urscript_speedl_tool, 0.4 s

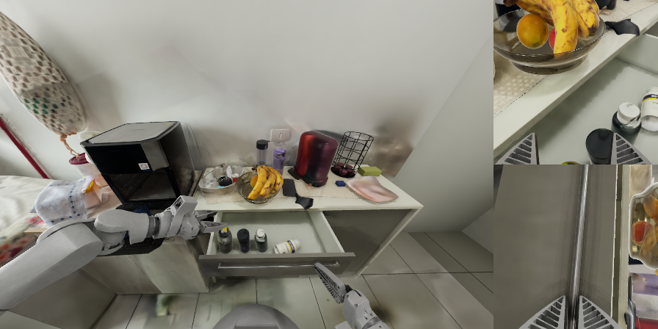R 266 639 254, -33 26 91, -8 -97 25, 9. L -128 507 382, 62 59 52, 64 1 -77, 69. Base. Camera 605, -1 53 85, 100 2 0

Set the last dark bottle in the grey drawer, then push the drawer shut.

speedl(in_tool([-0.007, 0.005, 0.019, 0.00, 0.01, 0.00]), a=5) # right
rq_move(255) # right
speedl(in_tool([0.001, 0.003, -0.001, -0.01, 0.00, -0.01]), a=5) # left
rq_move(108) # left
set_base([0.000, 0.000, 0.000])
